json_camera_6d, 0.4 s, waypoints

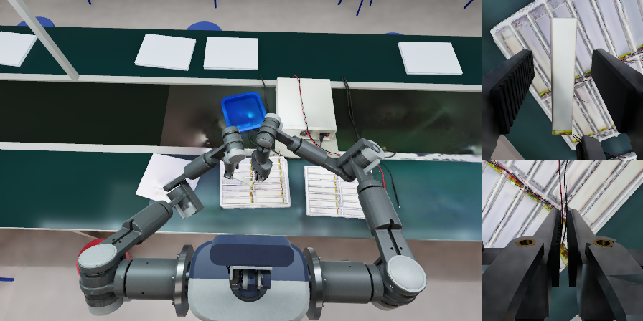R 76 77 1193, 0 42 91, 62 72 -33, 4. L -32 50 1187, 0 41 91, 44 -82 37, 44. Camera 1275, 1 -42 -91
{"right": {"position": [0.076, 0.077, 1.193], "rotation": [0.788, -0.558, 0.261, 0.616, 0.715, -0.330], "gripper": 0.004}, "left": {"position": [-0.032, 0.050, 1.187], "rotation": [-0.897, -0.403, 0.183, 0.443, -0.819, 0.366], "gripper": 0.044}}

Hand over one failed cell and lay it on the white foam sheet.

{"right": {"position": [0.076, 0.077, 1.193], "rotation": [0.788, -0.558, 0.262, 0.616, 0.715, -0.330], "gripper": 0.000}, "left": {"position": [-0.030, 0.053, 1.188], "rotation": [-0.896, -0.406, 0.179, 0.444, -0.817, 0.370], "gripper": 0.046}}
